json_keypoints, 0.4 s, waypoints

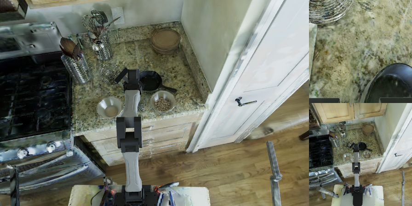R 585 -11 27, 71 9 -70, 55 -69 47, 7. Camera -88 -86 966, 52 -1 -86, -2 -100 0
{"arm": {"points": [499.7, -21.8, 110.5, 577.3, -1.7, 20.2, 592.3, -20.3, 33.0]}}

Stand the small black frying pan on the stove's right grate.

{"arm": {"points": [493.3, -12.6, 144.0, 578.4, 5.7, 60.7, 589.0, -7.8, 71.0]}}
